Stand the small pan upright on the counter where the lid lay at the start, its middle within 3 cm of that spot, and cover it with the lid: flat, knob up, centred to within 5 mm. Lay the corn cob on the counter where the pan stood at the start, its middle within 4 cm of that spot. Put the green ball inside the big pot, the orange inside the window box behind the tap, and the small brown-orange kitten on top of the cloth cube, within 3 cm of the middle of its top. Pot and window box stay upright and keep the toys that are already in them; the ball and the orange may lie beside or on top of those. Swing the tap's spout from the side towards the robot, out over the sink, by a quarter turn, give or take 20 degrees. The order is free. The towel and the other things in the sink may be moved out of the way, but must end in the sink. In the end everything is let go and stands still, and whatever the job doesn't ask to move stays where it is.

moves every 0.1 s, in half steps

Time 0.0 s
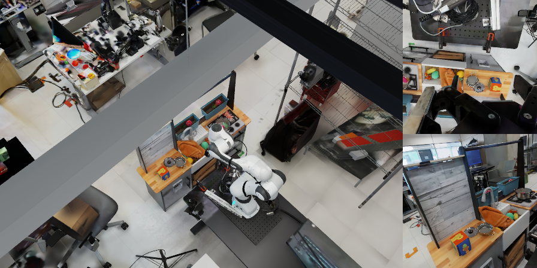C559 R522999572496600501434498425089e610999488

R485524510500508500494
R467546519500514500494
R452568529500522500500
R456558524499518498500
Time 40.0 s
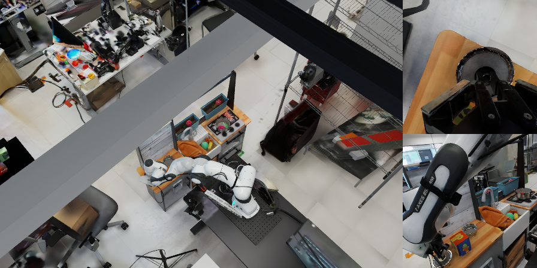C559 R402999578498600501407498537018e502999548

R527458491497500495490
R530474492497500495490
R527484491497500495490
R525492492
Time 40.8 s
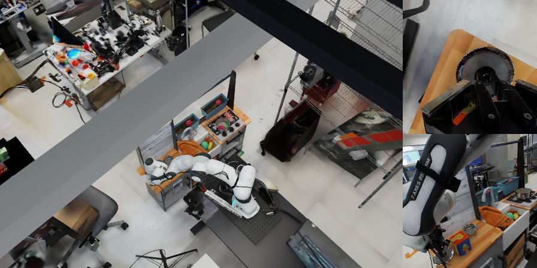C559 R406999577501600500407501537018e503999548

R498506501
R492502502
R492500502
R491500500
R491500500
R491500500
R491500500
R491500500
R493502499
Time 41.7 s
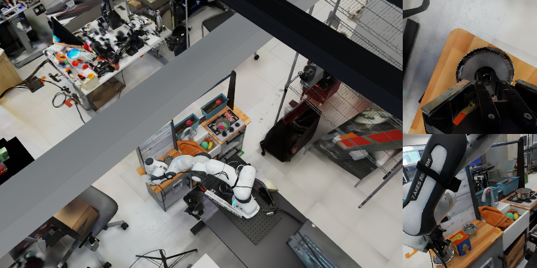C559 R405999577501600500407501537018e503999548

R495504498
R497506499
R497506499
R498506501
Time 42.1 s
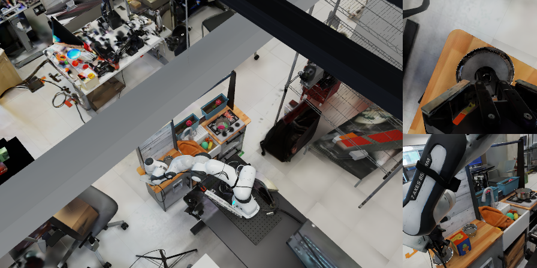C559 R405999577500600500407500537018e503999548

R498506501
R498504501
hold
hold
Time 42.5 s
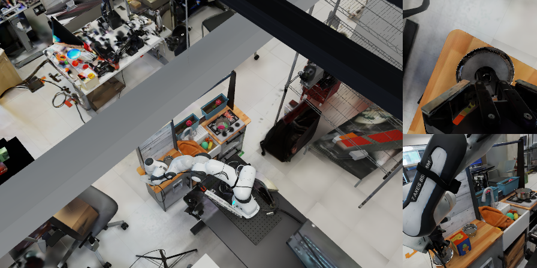C559 R405999577500600500407500537018e503999548

hold
hold
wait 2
R489458496
R477416494
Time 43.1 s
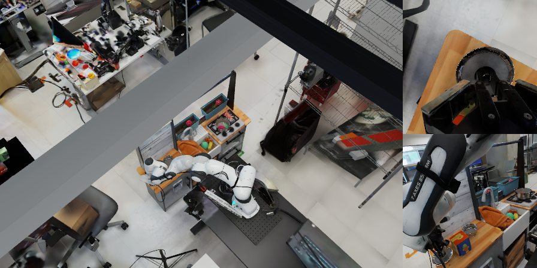C559 R403999577499600500407499537018e503999548

R495390522
R523378551
R553404572
R578436580499500494490
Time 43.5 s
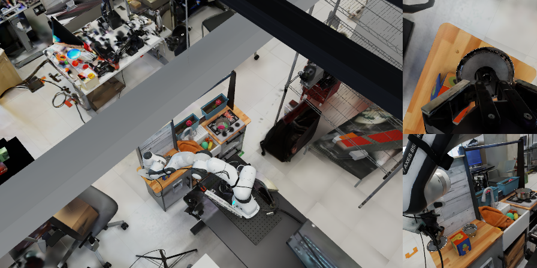C559 R401999585497600500407497537018e505999550

R592462577498500492490
R595480569498500492490
R590486565499500494490
R586486565
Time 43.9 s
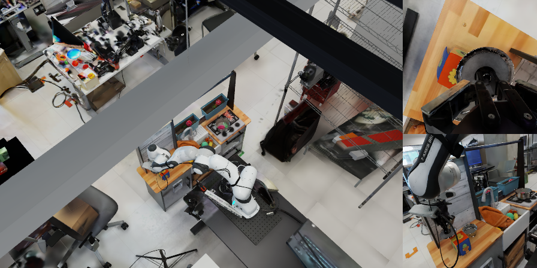C559 R411999598499600499407499537018e508999556

R584488565
R583488568
R583490568
R564490544
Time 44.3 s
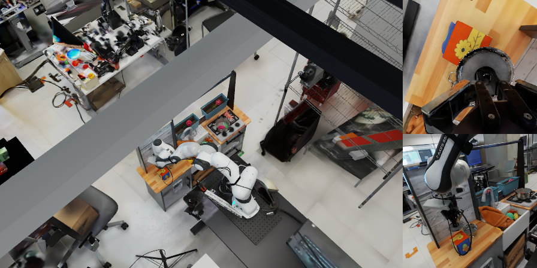C559 R420999609499600499407500537018e512999561

R564494544
R563498547
R571502558
R569520562
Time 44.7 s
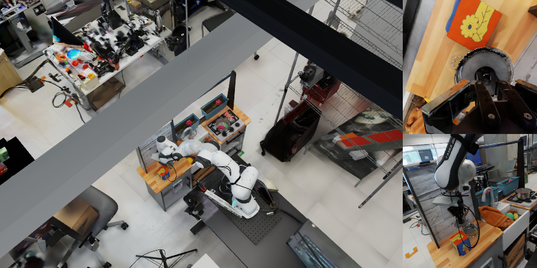C559 R427999618499600499407500537018e514999565

R563538560
R552550550
R534542532
R517544516
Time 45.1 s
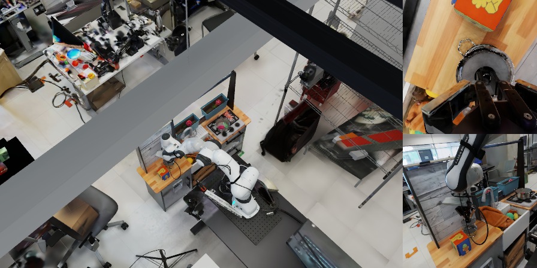C559 R434999625500600498407501537018e516999569

R502542508
R496540504
R494538505
R495534507
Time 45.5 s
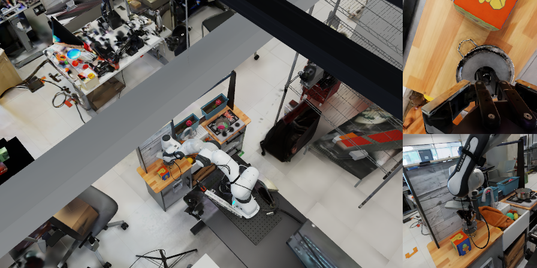C559 R435999625500600498407501537018e515999570

R495528507
R495524507
R495522507
R495520507
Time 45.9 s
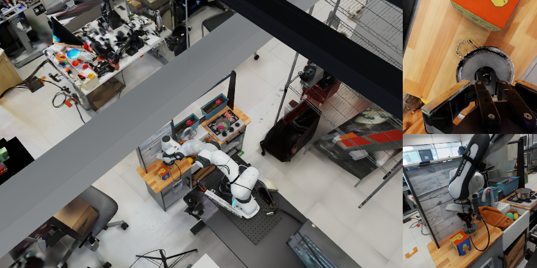C559 R434999625500600498407501537018e515999570

R495520507
R497514508
R497508508
R499504507
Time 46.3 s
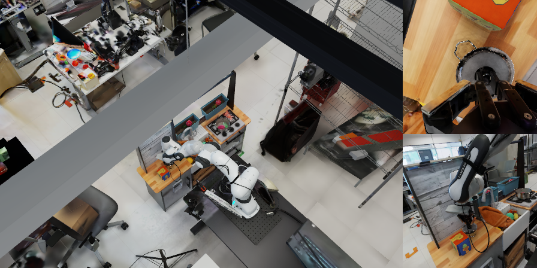C559 R434999625500600498407500537018e515999570

R498500505
R500500504
R500500504
R502500504
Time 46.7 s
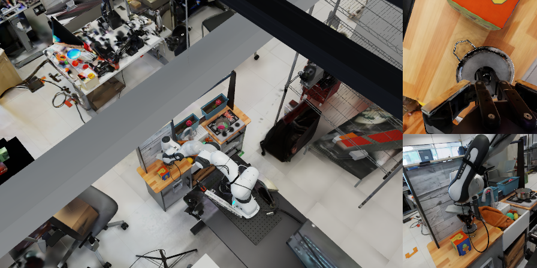C559 R433999626500600498407500537018e514999570

R502502504
hold
hold
hold
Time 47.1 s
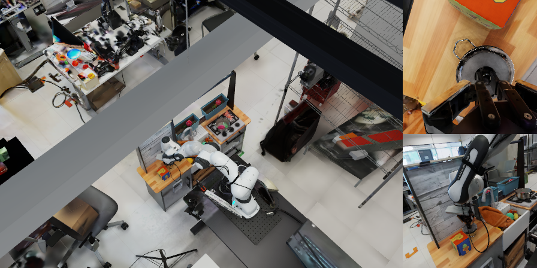C559 R434999626500600500407500537018e514999569

R501504502
R501508502
R500510500
R500512500
R500510500
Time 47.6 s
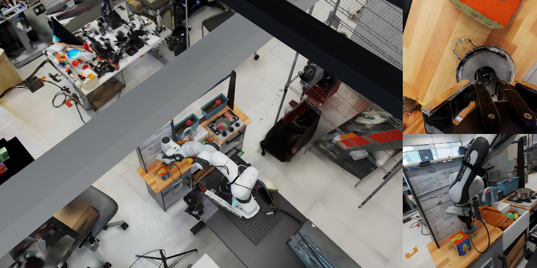C559 R434999626500600500407500537018e514999569

R500508500
R498504501
hold
hold
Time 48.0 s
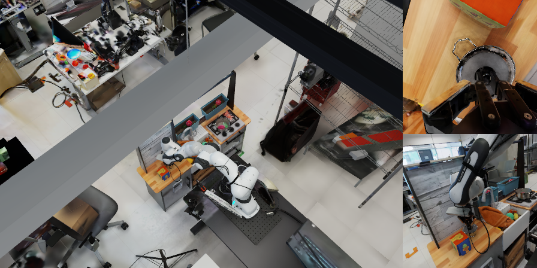C559 R434999626500600500407500537018e514999569

hold
hold
R500500500500500500516
R502498499500500500516
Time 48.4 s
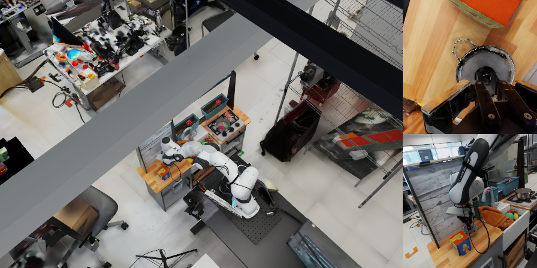C559 R434999626500600500407500537022e514999569

R502498499500500500516
R502498499500500500508
R510472502500492500500
R518446505503486501500
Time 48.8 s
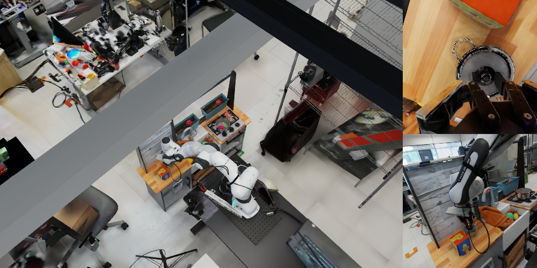C559 R433999627500600500407500536034e514999569

R538438513503470501512
R559438515504458500512
R584452521506448499515
R598466523506444499506
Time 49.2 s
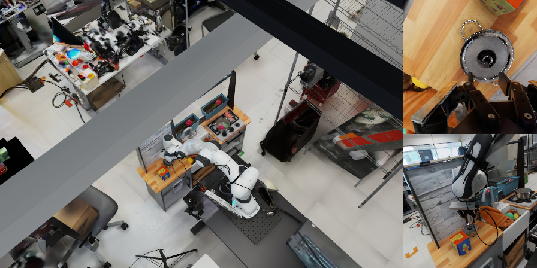C559 R438999632498600504402497518050e517999571

R605478524506442499510
R606482521506442499505
R605484522506440499507
R600486522506440499500
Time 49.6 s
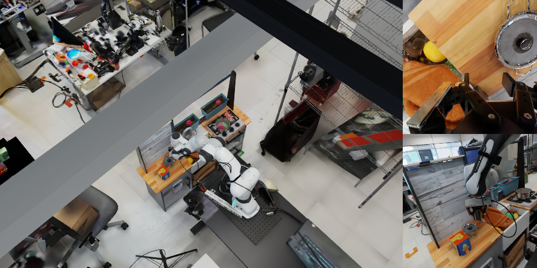C559 R452999641497600507400497491060e522999576

R575484507504456498500
R572484506504456498500
R572486511504454500500
R558484505504460500500
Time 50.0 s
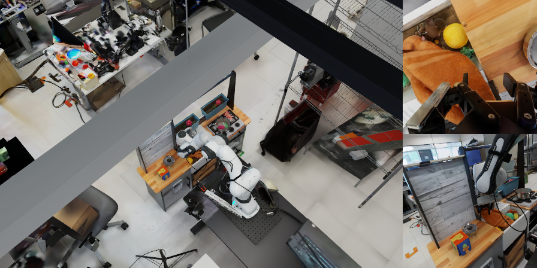C559 R462999646495599510404498471061e528999581

R568488511504458500508
R573488517505454497508
R561488510504460498505
R567488514505458497500
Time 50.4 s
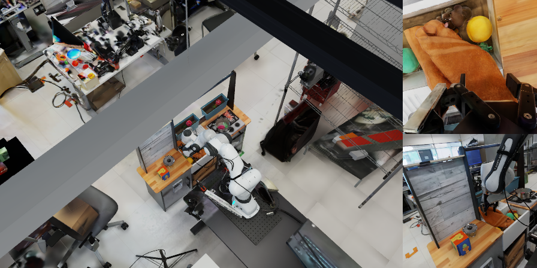C559 R471999652495599512411501454069e533999585

R569490517506454499500
R555488508506460499500
R562490512506456499507
R566492516506452499507
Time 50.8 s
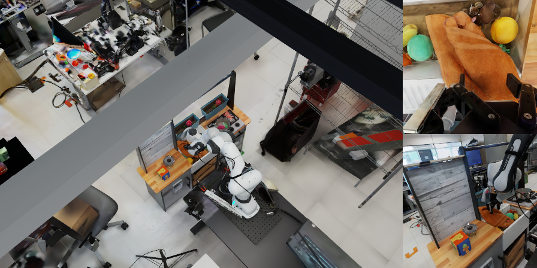C559 R481999658493599515422504438073e539999588

R550490506504460498505
R557492512506458499500
R559496515508452498500
R565502519510446497505
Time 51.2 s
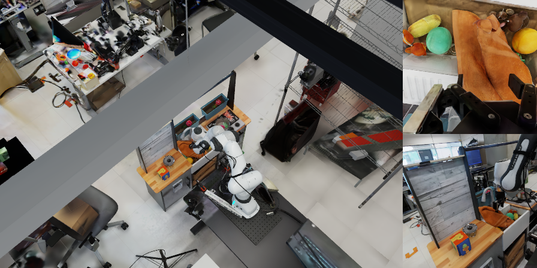C559 R490999663492598517436508424076e545999592

R569506522510442497505
R567512523510440497507
R562514521512440496500
R551518517512440496500
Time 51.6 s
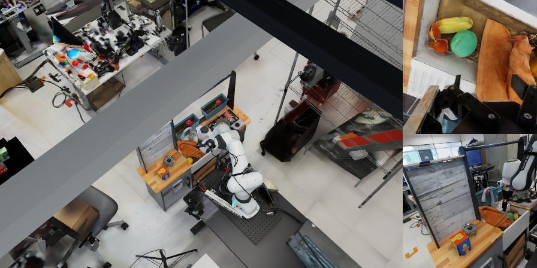C559 R502999670491598520459515410082e553999596

R543520514512440496500
R534524510512440496500
R528526511513440496500
R522530513513442496500
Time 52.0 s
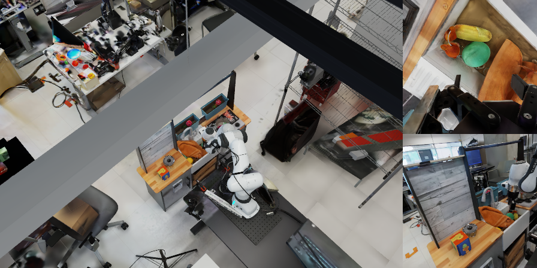C559 R511999672489597523486521403082e559999599

R521534514515442495500
R510538515513452496500
R501538515511464499500
R494536514509474500500
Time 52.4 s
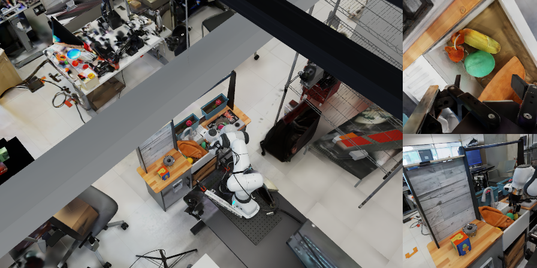C559 R514999674487596525507526404082e562999600

R489530514507480501500
R488524512507484501500
R490520512505484502500
R492516511505486502500
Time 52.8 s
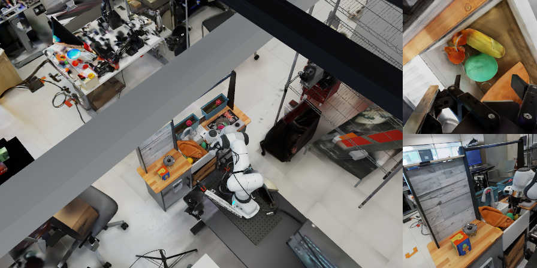C559 R514999675487596525512527405082e563999601

R494516510505486502500
R493514508505488502500
R490510507504490503500
R488504504504490503500
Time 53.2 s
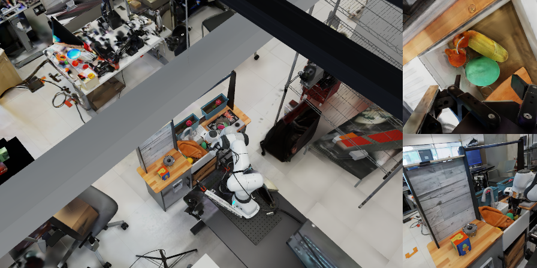C559 R515999677487596526515528405082e563999601

R490500503504492503500
R489496501502492504500
R488496499502494504500
R488496499502494504500
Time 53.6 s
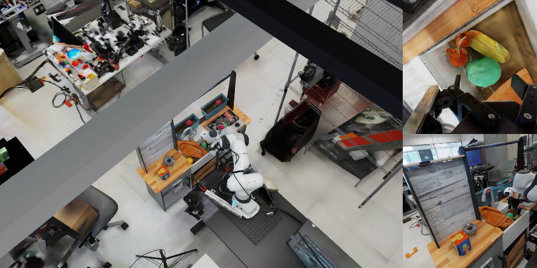C559 R514999677486595526517528406082e563999602

R490496498
R492498497
R495498498
hold
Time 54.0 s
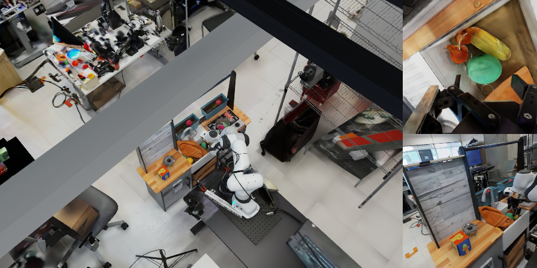C559 R513999677484595527518529406082e564999602

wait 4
R499512503
R494526505
R493536508500498500500
R489542510
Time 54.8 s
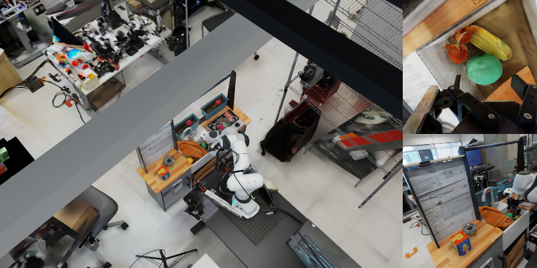C559 R513999677484595526518529406082e564999602

R490542512
R494538514
R495534513
R498530514
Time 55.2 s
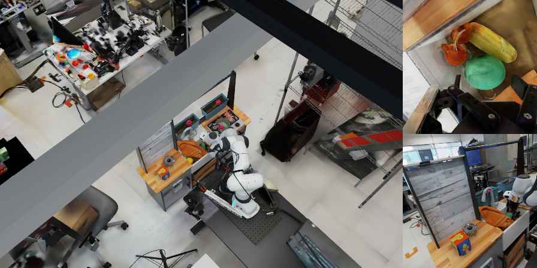C559 R511999678483595527519530407082e564999602

R497526513
R498522510
R499520507
R498516505
